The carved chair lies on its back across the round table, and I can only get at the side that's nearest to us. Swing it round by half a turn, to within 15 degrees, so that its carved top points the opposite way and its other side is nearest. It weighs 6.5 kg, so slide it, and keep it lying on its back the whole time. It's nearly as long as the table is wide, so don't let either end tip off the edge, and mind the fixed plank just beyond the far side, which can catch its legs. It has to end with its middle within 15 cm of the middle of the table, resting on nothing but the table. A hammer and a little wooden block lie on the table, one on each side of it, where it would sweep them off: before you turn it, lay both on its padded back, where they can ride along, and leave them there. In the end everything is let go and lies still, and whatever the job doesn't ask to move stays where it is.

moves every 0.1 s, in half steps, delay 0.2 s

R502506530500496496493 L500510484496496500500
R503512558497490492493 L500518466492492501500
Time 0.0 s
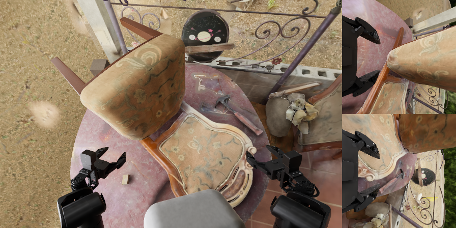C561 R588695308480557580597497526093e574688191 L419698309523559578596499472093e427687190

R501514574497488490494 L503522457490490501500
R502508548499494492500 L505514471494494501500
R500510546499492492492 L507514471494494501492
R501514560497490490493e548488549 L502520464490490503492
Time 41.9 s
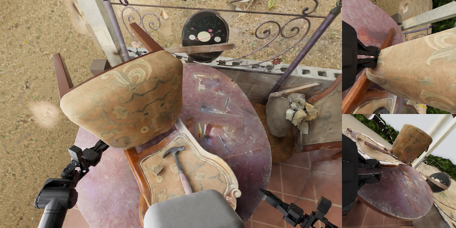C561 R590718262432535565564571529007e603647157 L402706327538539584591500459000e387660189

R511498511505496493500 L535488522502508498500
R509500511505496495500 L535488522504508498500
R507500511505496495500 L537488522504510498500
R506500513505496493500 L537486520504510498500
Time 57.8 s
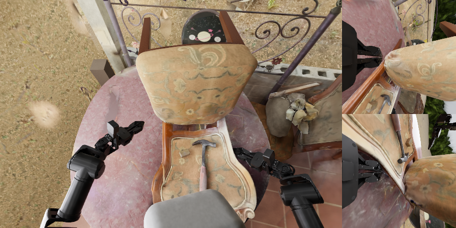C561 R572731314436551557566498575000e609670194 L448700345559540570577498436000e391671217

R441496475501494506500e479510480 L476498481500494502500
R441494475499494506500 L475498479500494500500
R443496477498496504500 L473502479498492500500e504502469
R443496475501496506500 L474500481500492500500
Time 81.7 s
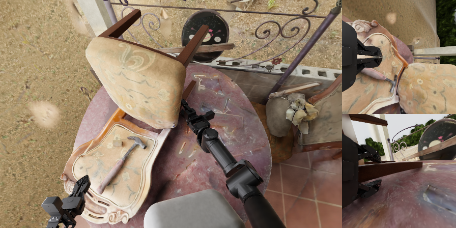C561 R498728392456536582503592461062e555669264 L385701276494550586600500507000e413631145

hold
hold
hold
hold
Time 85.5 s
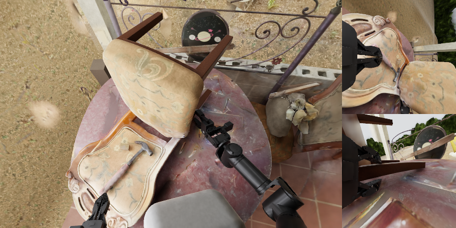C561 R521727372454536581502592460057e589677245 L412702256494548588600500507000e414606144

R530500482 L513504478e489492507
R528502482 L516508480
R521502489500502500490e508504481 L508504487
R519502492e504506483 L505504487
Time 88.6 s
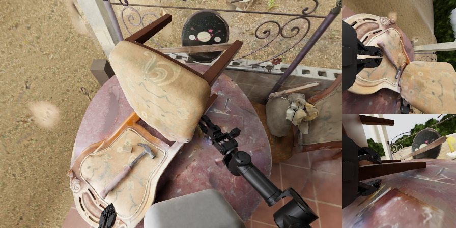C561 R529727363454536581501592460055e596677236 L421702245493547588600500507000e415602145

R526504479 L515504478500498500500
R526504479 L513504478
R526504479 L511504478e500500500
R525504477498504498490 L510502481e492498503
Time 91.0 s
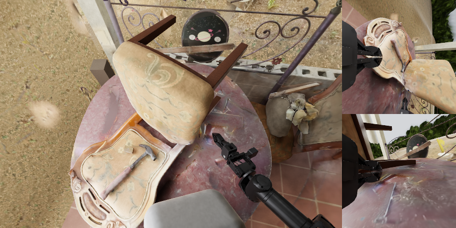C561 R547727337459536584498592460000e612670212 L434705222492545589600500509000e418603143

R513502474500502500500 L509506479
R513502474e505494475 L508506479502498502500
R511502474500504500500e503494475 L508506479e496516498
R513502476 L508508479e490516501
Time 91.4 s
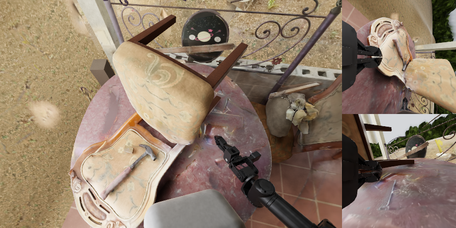C561 R550727333461536585498592460000e615668209 L437706218493545589600500508000e419605143

R509500477 L512508482
R510500485 L507506489
R506500487 L503504490
R506500487500502500500 L503502490
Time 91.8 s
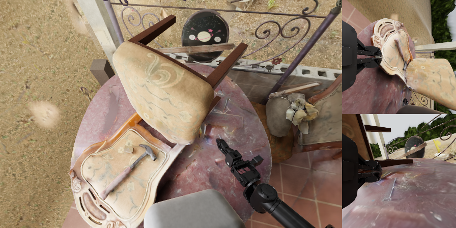C561 R552727329462536585497592460000e616666205 L438707214492544589600500509000e419607142

R506502487 L505504487e492510501
R503500492 L503504494e488510503
R503500494 L505504495
R503498496 L505502493
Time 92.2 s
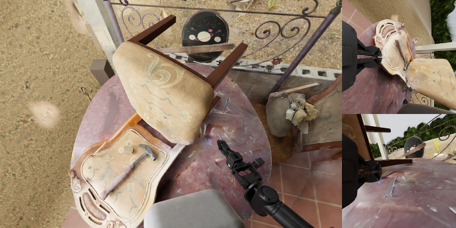C561 R553727327463536586496592460000e617665204 L439707212491544589600501510000e419608142

R505500493 L507504491
R503500496 L505504493
R502500496 L502502496
Le492506503
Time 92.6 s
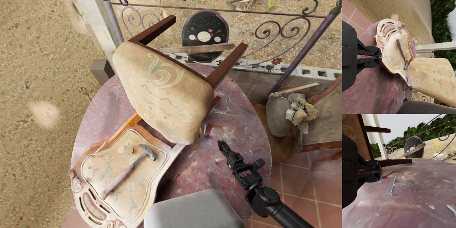C561 R554727326463536586496592460000e617664203 L440708210492544589600500509000e418609142

Le492506503
hold
hold
hold
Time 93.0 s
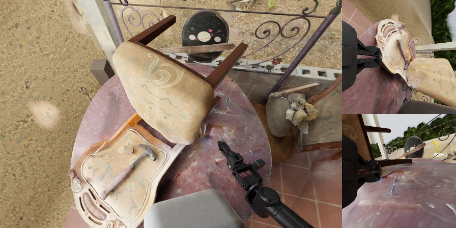C561 R554727325463536586496591460000e617664203 L440708210492544589600500509000e418610142

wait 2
R502500498 L503502496
R503500496 L507504489
R507502489500502500500 L510506483
R508502485 L510506481502498500500
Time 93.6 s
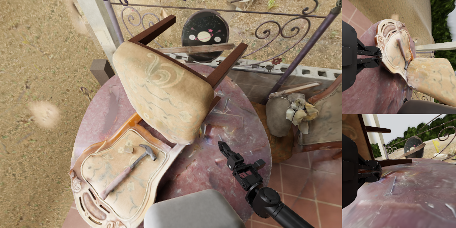C561 R554727325463536586497592460000e618664203 L441708210492544589600501509000e418610142

R508502479498504500500 L509506479
R509500477 L508506479e496516500
R507500475 L508506479e492516501
R511504474500502500500 L510506481
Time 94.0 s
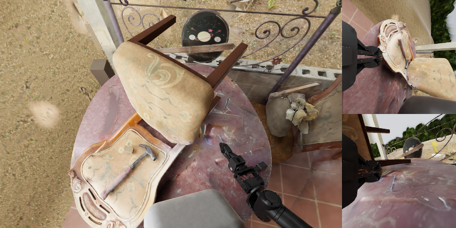C561 R556727322465536586496592460000e618662201 L442710206491544590599501510000e421612141

R511502474 L508508479
R509502473500504500500 L508508479
R511502476 L508506479
R509502473 L506506479
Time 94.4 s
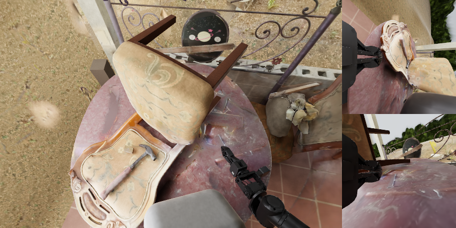C561 R558727317466536587495592460000e620659198 L444711202491544590600500510000e421615141

R511502474498502500500 L506508479e496520500
R511502474e502490480 L506508479e492522503
R507502475500504500500e499492478 L508508483502500498500
R511502474 L508508483
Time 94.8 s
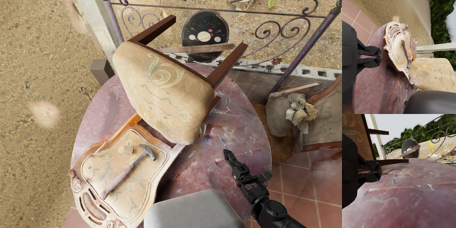C561 R560727313468536588495592460000e621656196 L445712198490544589599501510000e422617140

R505502473498504502500 L506510483
R509504473 L504510483
R507502473500502500500 L504510485e491522505
R511504474500504500500 L504510485e487524506
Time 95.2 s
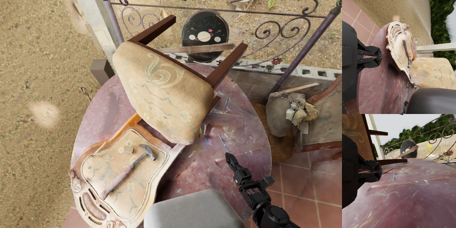C561 R562727308470536588493592461000e622654192 L446714194491543590599500510000e422620140

R509502473 L506512487
R509502473498504500500 L506512485
R507502477 L505512489
R504502479 L503512494
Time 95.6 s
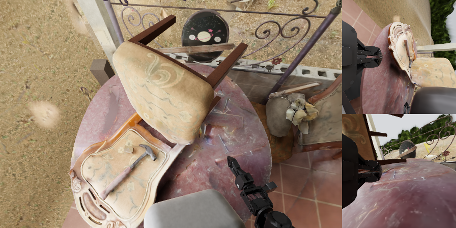C561 R564727303472536589492592461000e623651190 L446716192491543590599500510000e421624141

R506502485500502500500e496496484 L504512498e489524507
R505502487e496500484 L506514497e487526508
R501500492 L510514501
L510514501
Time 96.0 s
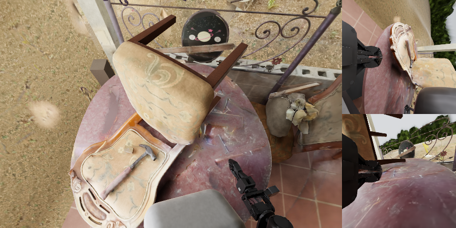C561 R565727299474536589492592461000e623649188 L447719190490543590599500511000e422627141

R498502498 L508514501
R498506498 L508514503
R498506498500502500540 L509514505e493522507
R500504498500502500540 L509514507e489522507
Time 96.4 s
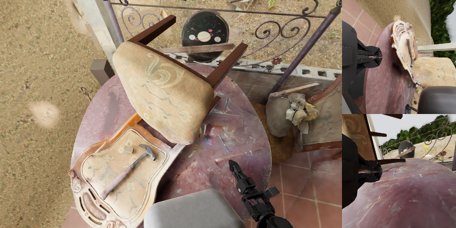C561 R565727299474536590492592461000e623649187 L448721191490543590599500511000e421631142

R504500483498500500540 L509512511
R509498471500500500540 L505512511
R513500454500500500540 L505510509
R514502448498500500530 L505508507
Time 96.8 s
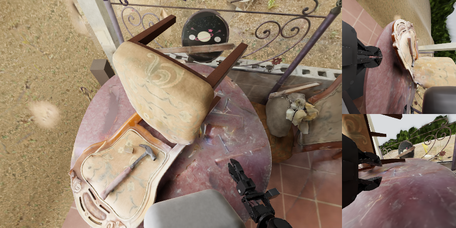C561 R566727297474536590491592461042e623649187 L450724192490543590599500511000e420634143

R512504452498500500517 L505508505
R507504473498500500506 L504504502
R505502477 L502504502
R505496477 L502504502e493510505
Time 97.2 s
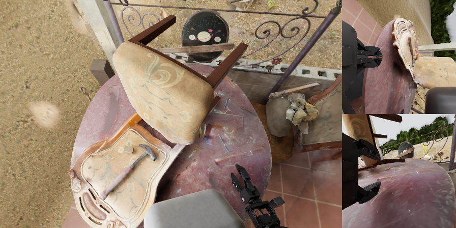C561 R568727288474536590491592461077e625643185 L450726194490543590599500511000e420635143

R505498475 L502504502
R506498479 L504502503
R504498485e499490490 L504502503
R505500487e499492488
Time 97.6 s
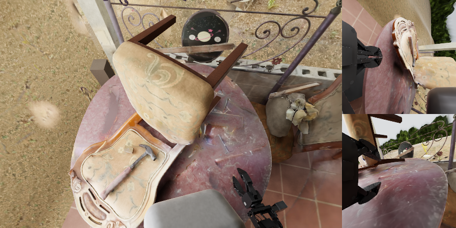C561 R569727284474536590491592461077e626639185 L450727194490543590599500511000e419636144

R505500487
R503498488 L502502502
R503498488
R501498492
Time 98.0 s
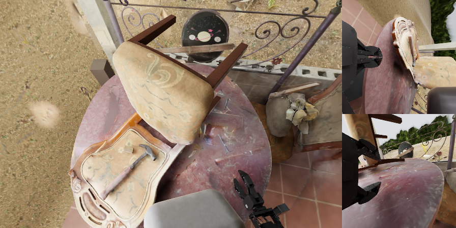C561 R570726282474536590491592461077e626638184 L451727194490543590599500511000e419637144

R502500496
hold
hold
hold
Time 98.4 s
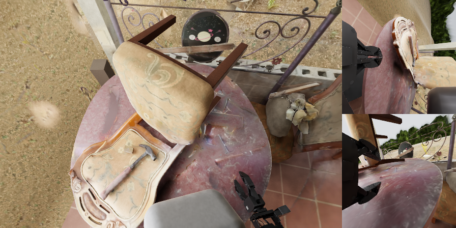C561 R570726280474536590491592461077e627637184 L451727195491543590599500511000e419637144

hold
R487500526502492500500
R472498554506486501500
R472494572510484501500
R482496551506490499500
R484498550506490499495
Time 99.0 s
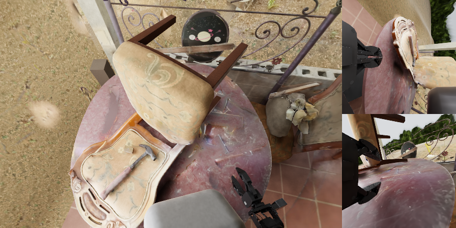C561 R566726287468534588493592462077e627640186 L451727195491543590599500511000e420637144

R473500558506488501495e485544512
R474496572510486501500e482552516
R482496553508490501500
R486498554506492499500
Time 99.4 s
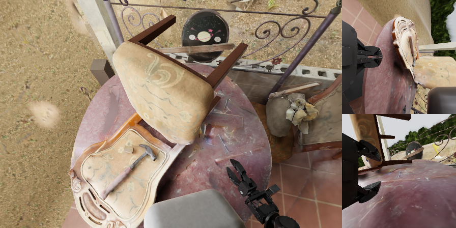C561 R561725297459530586496594465074e625646190 L451727195491543590599500511000e420637144

R473500560506488501500
R472494572508486501500
R482496555506490499500
R482496555508490499494
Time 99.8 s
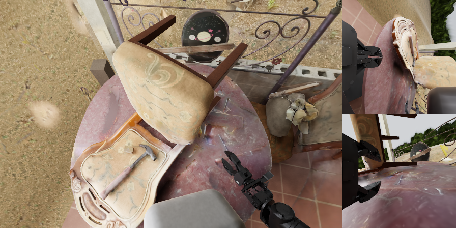C561 R555725308452526584497595469073e622654195 L451727195491543590599500511000e420637144

R473500560506486501494
R472496572508486501495
R482496555506492501500
R480498553506492501500
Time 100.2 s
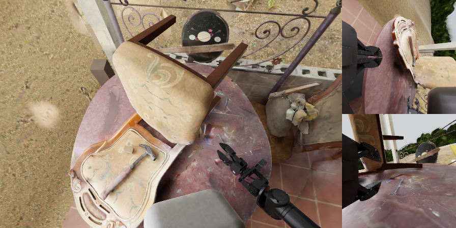C561 R550724319444522580500596473069e619662203 L451727195491543590599500511000e420637144

R473502560506486501500
R470496572508486501500
R484496554506492499500e471528544
R476502547e466528536
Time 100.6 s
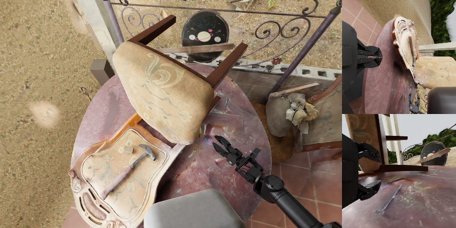C561 R545723330436517575500597478068e614668213 L451727195491543590599500511000e420637144

R466508554502498500500
R469502540
R467504540
R459514547
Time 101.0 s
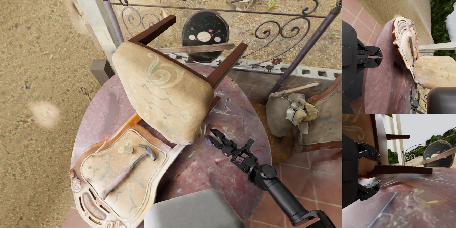C561 R539723340434516573501598480068e607673222 L451727195491543590599500511000e420637144

R464506537
R472504532
R468508536
R460504539
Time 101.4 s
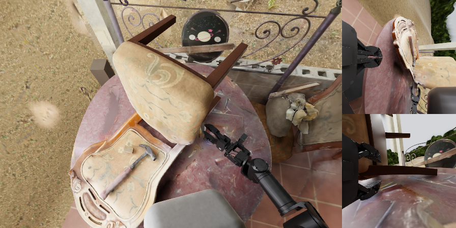C561 R533725348434515573501598480068e601676229 L451727195491543590599500511000e420637144

R468502534
R482502520
R482502516
R482506518
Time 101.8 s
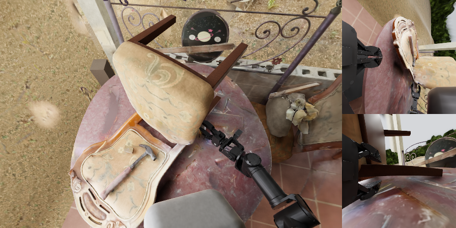C561 R527725354434515573501598481068e596678234 L451727195491543590599500511000e420637144

R480504519
R489502511
R491502509
R489504509
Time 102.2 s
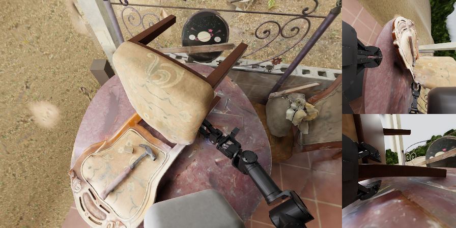C561 R524725357434515573501598481068e593678238 L451727195491543590599500511000e420637144

R487502510
R489502507
R491504507
R489504507
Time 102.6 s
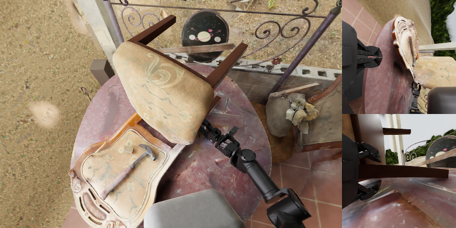C561 R523725359434515574501598481068e592678239 L451727194491543590599500511000e420637144

R491502507
R494502503500500500460
R498504500500500500460
R498504500498500500460
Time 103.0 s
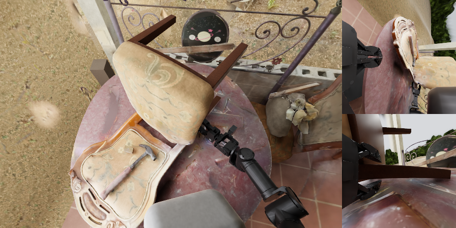C561 R521725361434515573501598481064e590678241 L451727194491543590599500511000e420637144

R496500500500500500460
R496500500500498500460
R496500500500498500460
Re492506497
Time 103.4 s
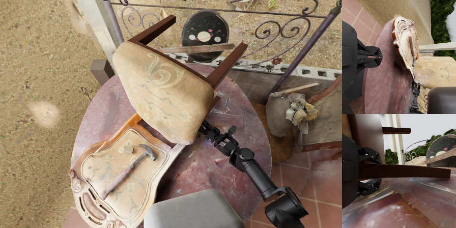C561 R521726360434515573501598480054e590678241 L451727194491543590599500511000e420637144

Re493506495
hold
hold
hold
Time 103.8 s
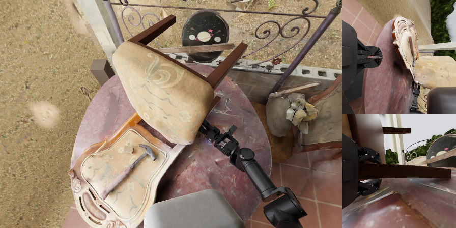C561 R521726361433516573501598480054e589679241 L451727194491543590599500511000e420637144

R498498500
R500496500
R502494500
R504492500
R506490497
R510486497500502500490
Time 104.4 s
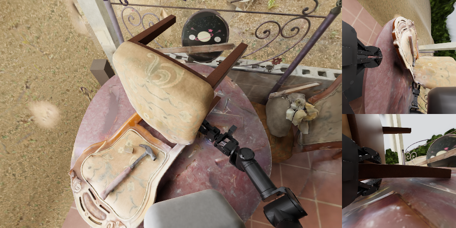C561 R521726361434516573502598480054e589679240 L451727194491543590599500511000e420637144

R512484497
R514482496
R514482496502504502490
R515482494504504502490
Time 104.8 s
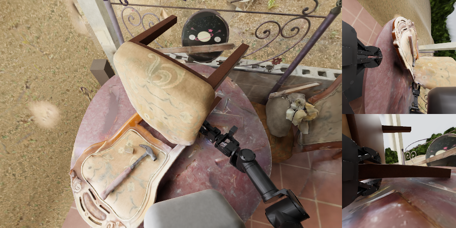C561 R522726359434518573502598478055e591679238 L451727194491543590599500511000e420637144

R517482490504504503490
R519482490
R521484487502504502490
R522484485
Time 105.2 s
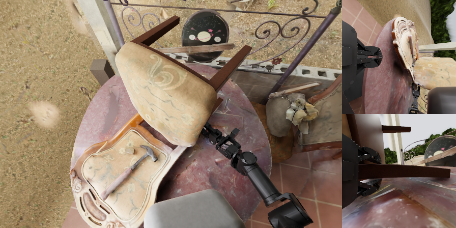C561 R525726357436518575502598479055e593680235 L451727194491543590599500511000e420637144

R500500500500500500490
R500500500500500500490
R497498506
hold
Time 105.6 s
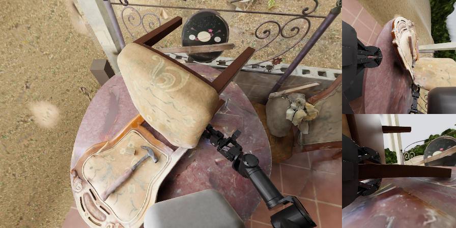C561 R526726355436517575501598478055e594680233 L451727194491543590599500511000e420637144

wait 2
R502496500
R504494500
R506494499
R508494499502500502490
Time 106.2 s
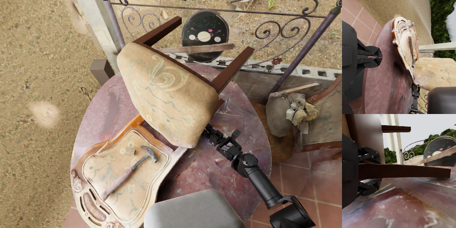C561 R526726355437518575502598478055e594680233 L451727194491543590599500511000e420637144

R510494499
R514492496504502502490
R516492496
R518492496502502502490
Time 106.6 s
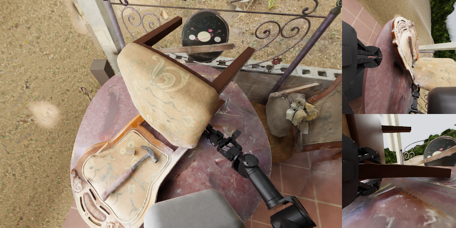C561 R526726355437517575501598479055e594680232 L451727194491543590599500511000e420637144

R517492494502504502490
R519492492
R521492489
R523492487502504502490
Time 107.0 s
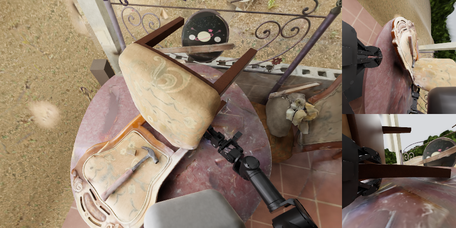C561 R528726353437517576501598479054e595680230 L451727194491543590599500511000e420637144

R524492485502506500490
R524494485502506500490
R522494485
R522494485502504502490
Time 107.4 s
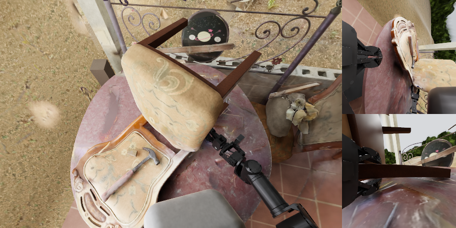C561 R530726349439516578500598479054e597680225 L451727194491543590599500511000e420637144

R524494483502506500490
R524494483
R522494483500504500490
R522494483502504500490
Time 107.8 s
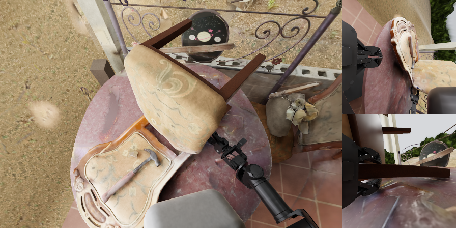C561 R533726345441516579499598480054e599680221 L451727194491543590599500511000e420637144

R522494483502506500490
R522494483
R520494483502504500490
R520494483502504500490e503500471
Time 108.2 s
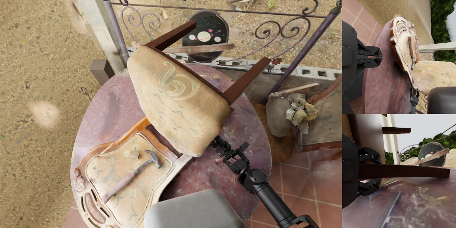C561 R536726341443516581499598479054e601679216 L451727194491543590599500511000e420637144

R520494483502506500490e503500471
R522494483
R520494481500504502490
R520494481500504502490
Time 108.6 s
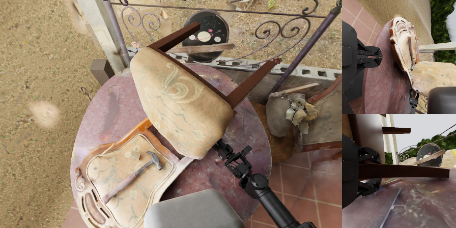C561 R539726337445516582499598480054e602678211 L451727194491543590599500511000e420637144

R520494483502506500490
R520494483
R520494481502504500490
R520494481502504500490
